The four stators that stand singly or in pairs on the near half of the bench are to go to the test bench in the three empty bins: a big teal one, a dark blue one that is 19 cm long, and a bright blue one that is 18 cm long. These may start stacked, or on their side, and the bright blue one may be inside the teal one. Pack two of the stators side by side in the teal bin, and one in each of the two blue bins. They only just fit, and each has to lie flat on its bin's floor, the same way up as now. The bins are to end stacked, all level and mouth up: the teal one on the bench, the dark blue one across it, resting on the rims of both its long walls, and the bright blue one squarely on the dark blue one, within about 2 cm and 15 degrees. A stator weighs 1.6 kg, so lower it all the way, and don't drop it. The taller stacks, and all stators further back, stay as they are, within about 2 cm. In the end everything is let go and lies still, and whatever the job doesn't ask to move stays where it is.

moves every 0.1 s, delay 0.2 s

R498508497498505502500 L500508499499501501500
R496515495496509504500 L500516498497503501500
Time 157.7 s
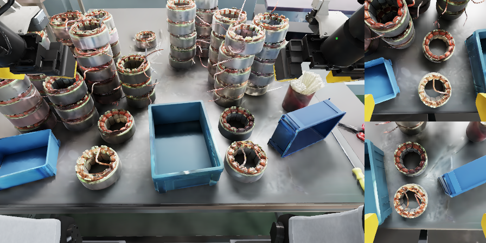C547 R563562337498589546600503498093 L429560341503587550600498498093

R493531489492519508487 L499532496494506502487
R489538485490527511487 L498539494494509504487
R486550479488539512480 L498552492492513505480
R485557477486548513486 L497559491492516506486
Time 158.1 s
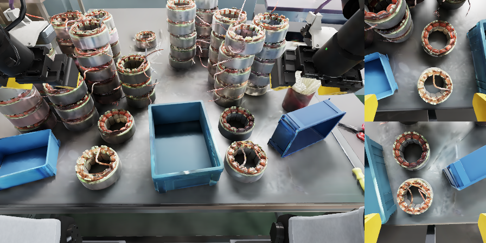C547 R561571335496592538599509488084 L429569340504590542600498495084

R485562476485554511480 L496563492492518506480
R487562478485558509487 L495564494493519505487
R489556481487555505489 L494556497495518505489
R490550484489552502495 L494552499495517504495
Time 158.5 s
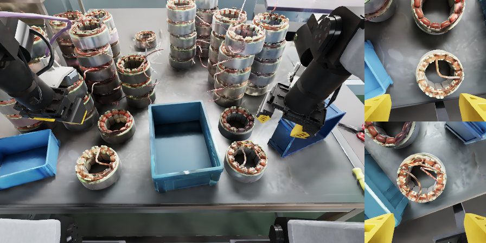C547 R555592326496598518584513447058 L429591335507596526598498481058

R493541488492545500500 L495544501496514503500
R494536490492539499500 L495540501496512503500
R497528493493531498500 L495529500497510503500
R498522494494523498500 L495522501498508502500
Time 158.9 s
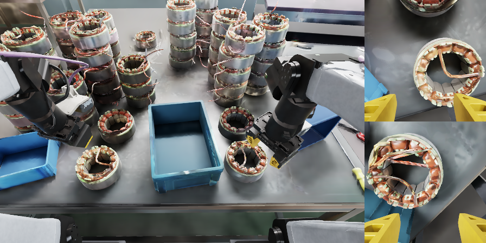C547 R550609320496600505551506414050 L429609333509598517594497467050

R501512495496515497500 L496513500499505502500
R502506496497509497500 L497507499499503501500
R503503496498505497500 L498504497
R503503494497503497500 L498503496
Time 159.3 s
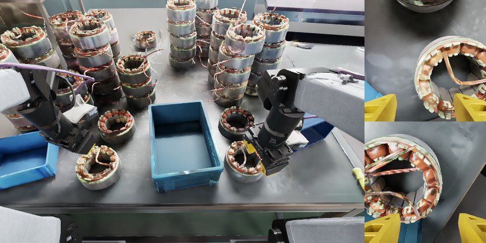C547 R548615319496600502531503405050 L428615333508598516592499461050

R503503493497501497500 L498503496
R503503492496501497500 L498503495
R503502493497500497500 L499503495
R503502494497500498500 L500503496
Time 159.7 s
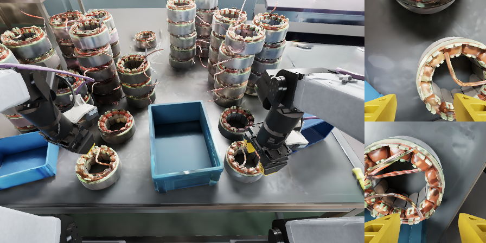C547 R548615320497600503528504404050 L428615334508598516592499460050

R502501494497500499500 L500502497
R501501495 L500502498
R501500495 L500501499
R501500495 L500500499
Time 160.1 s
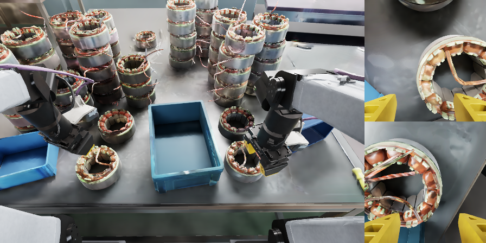C547 R549616319499600502528503404050 L427615333508598516591499460050

R501500496
R501500497
hold
hold
